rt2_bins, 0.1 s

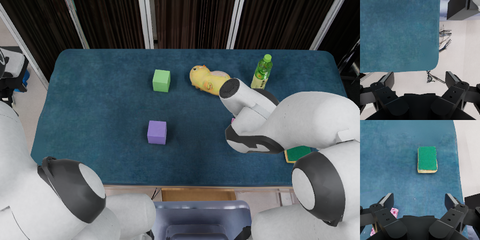R 372 -237 162, 4 -53 -85, -100 -5 -2, 85. L 313 553 391, -1 -2 -100, -100 -3 1, 85. Camera -165 51 1151, 50 2 -87, 5 -100 0

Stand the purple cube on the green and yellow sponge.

0 129 144 138 132 128 127 0 128 128 128 128 128 128 0
